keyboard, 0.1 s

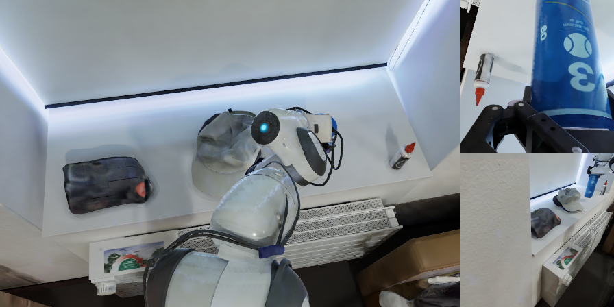R 251 941 551, 52 75 40, -60 -1 80, 73. Camera 1154, 0 89 46, 100 0 0

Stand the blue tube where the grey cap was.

> d14 w14 q1 x40
